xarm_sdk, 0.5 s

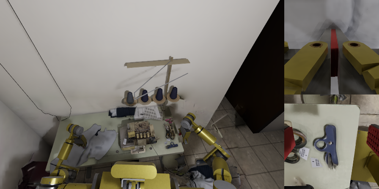R 495 -368 115, 0 0 -100, -98 -20 0, 79. L 437 516 25, 1 0 -100, 0 -100 0, 0. Camera -104 -35 1294, 70 2 -72, 3 -100 0
right.set_servo_cartesian([495.3, -368.1, 114.7, -180.0, -0.2, -78.5])
right.set_gripper_position(809)
left.set_servo_cartesian([437.0, 516.0, 25.2, 179.7, -0.8, -0.1])
left.set_gripper_position(0)

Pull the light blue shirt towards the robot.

right.set_servo_cartesian([493.5, -367.9, 111.8, -180.4, -0.4, -78.7])
right.set_gripper_position(819)
left.set_servo_cartesian([436.5, 516.1, 27.9, 179.6, 0.1, 0.0])
